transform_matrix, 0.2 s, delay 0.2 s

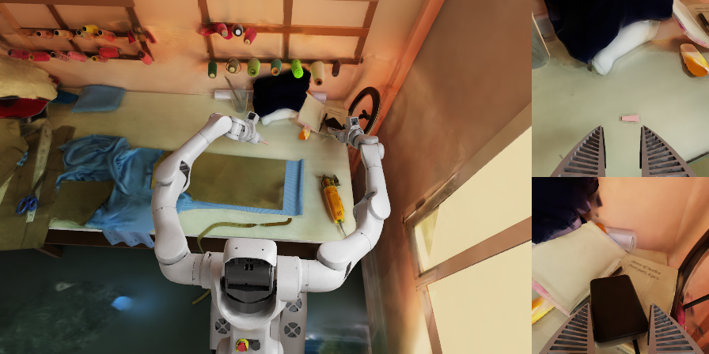R 841 -369 68, 79 23 -57, 28 -96 0, 75. L 733 40 85, 53 -23 -82, -39 -92 0, 47. Camera -188 -49 1220, 52 3 -85, 6 -100 0
right matrix: 0.545 0.284 0.789 0.841 0.161 -0.959 0.235 -0.369 0.823 -0.001 -0.568 0.068; gripper: 0.075
left matrix: 0.755 -0.391 0.527 0.733 -0.319 -0.920 -0.226 0.040 0.573 0.003 -0.819 0.085; gripper: 0.047

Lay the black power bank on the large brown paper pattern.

right matrix: 0.537 0.282 0.795 0.843 0.157 -0.959 0.235 -0.368 0.829 -0.001 -0.560 0.072; gripper: 0.048
left matrix: 0.755 -0.390 0.527 0.733 -0.317 -0.921 -0.227 0.040 0.574 0.004 -0.819 0.085; gripper: 0.049
